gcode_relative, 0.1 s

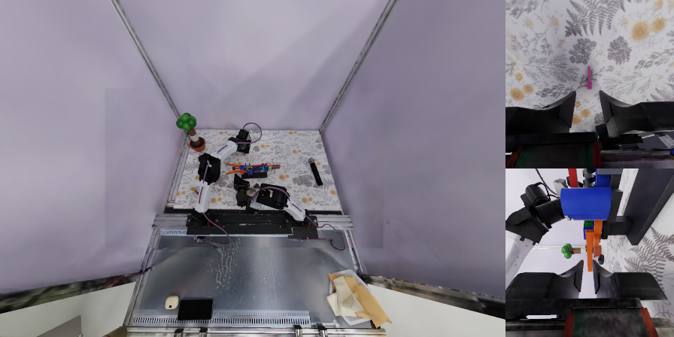R 269 104 96, 100 3 1, 1 1 -100, 22. L 508 68 61, 58 -13 -80, -24 -97 -2, 49. Camera -175 -4 972, 50 0 -87, 1 -100 0

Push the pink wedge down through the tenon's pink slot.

T1 G91 G1 X0.0 Y0.0 Z0.0 A0.0 B0.0 C0.0 S20.1
T2 G91 G1 X0.0 Y0.0 Z0.0 A0.0 B0.0 C0.0 S50.1
